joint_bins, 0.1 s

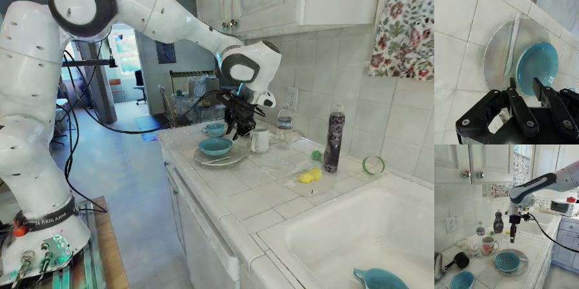R joints -6 23 -5 -98 28 106 -36, 607 -8 125, -13 44 -89, -22 86 46, 34. Camera 142 -684 429, 47 80 -39, 85 -53 -6

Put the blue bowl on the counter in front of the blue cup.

128 129 128 127 129 129 127 97
